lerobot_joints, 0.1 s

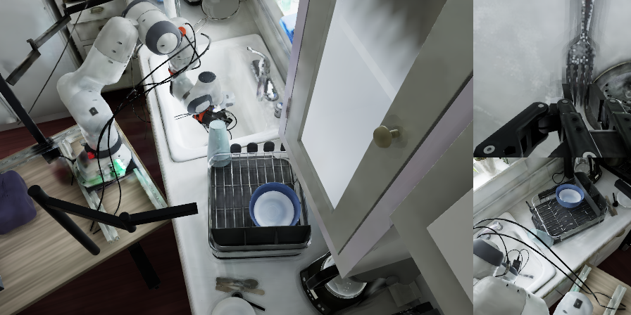R joints 4 45 -5 -133 -1 187 -18, 498 -20 -171, 14 -5 -99, -34 94 -9, 24. Camera -38 -923 1201, 30 44 -84, 82 -57 0
{"j1.pos": 3.9, "j2.pos": 44.8, "j3.pos": -4.9, "j4.pos": -133.4, "j5.pos": -1.1, "j6.pos": 187.0, "j7.pos": -17.9, "grip.pos": 27}

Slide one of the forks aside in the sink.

{"j1.pos": 4.1, "j2.pos": 43.6, "j3.pos": -5.3, "j4.pos": -136.0, "j5.pos": -2.0, "j6.pos": 188.8, "j7.pos": -19.1, "grip.pos": 0}
